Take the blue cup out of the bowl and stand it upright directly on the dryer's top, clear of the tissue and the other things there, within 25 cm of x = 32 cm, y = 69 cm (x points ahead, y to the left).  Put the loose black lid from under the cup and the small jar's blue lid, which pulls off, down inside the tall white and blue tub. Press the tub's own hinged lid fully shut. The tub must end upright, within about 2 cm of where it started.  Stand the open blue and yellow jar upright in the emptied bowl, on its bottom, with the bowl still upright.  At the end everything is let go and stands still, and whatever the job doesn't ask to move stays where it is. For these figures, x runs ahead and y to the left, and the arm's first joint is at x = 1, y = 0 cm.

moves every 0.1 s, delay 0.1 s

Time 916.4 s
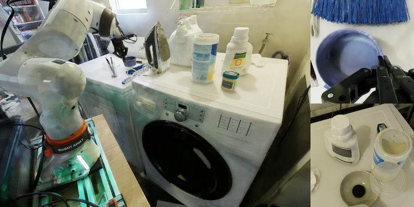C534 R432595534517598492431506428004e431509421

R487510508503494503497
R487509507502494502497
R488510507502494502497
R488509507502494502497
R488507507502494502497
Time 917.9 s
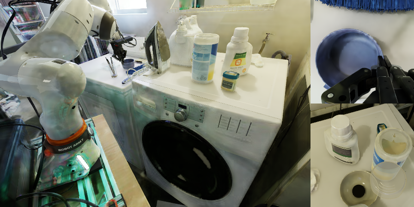C534 R428600536515599495436506424004e430512422

R500500498
R500500498
R500499498
R500499498
R500499498
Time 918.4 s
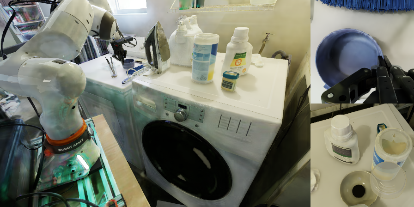C534 R428600536514599495436506424004e430512422

R500500498
R500500498
R500500498500500500521
R500499498500500500521
R500499498500500500519
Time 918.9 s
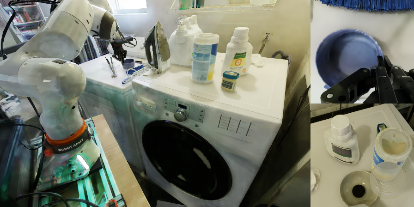C534 R428600536514599495435505424010e430512422

R501498499500500499510
R501497500
R501497500
R501498500
hold
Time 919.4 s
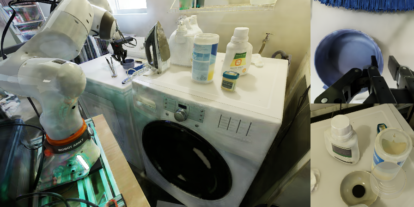C534 R428600536514599495436505424025e430512422

hold
hold
hold
R501483500500500500534
R501466500500500500534
R508445499501500499531
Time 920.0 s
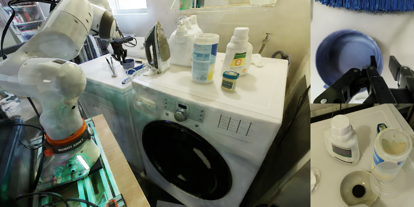C534 R428599536514599496436506424032e430510421

R515429496500501499522
R525423493500501499513
R533424491501500500500
R540430488501500500500
R545436485502500499500
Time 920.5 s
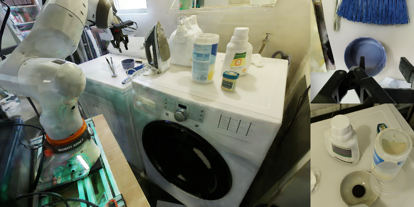C534 R436573536518598499435512425058e431501416

R546441479502500499500
R545444475502499498500
R545446469502499498500
R544446466502498497500
R543447463503498497500
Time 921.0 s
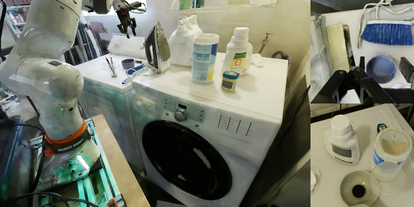C534 R456550530523597505435518426058e435488407

R543448462504497497500
R543451461505497496500
R544453460506497496500
R544456458506497496500
R545458457506497495500
